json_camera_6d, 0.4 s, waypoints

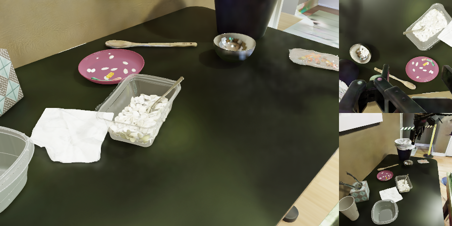R 8 -302 371, 9 60 80, -91 38 -18, 76. Camera 435, -1 -78 -62
{"arm": {"position": [0.008, -0.302, 0.371], "rotation": [0.409, 0.707, -0.577, -0.908, 0.380, -0.179], "gripper": 0.076}}

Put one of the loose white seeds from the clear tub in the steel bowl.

{"arm": {"position": [-0.016, -0.246, 0.445], "rotation": [0.347, 0.689, -0.637, -0.935, 0.307, -0.178], "gripper": 0.061}}
